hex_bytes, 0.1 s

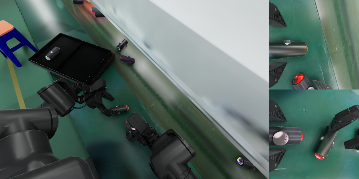R -8 735 198, -38 84 38, 70 0 71, 63. L -117 717 323, 56 83 9, 23 -6 -97, 81. Camera 764, 0 85 52, 100 0 0

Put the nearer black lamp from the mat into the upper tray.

8188277607D684184265E80682686482A7F38023DC
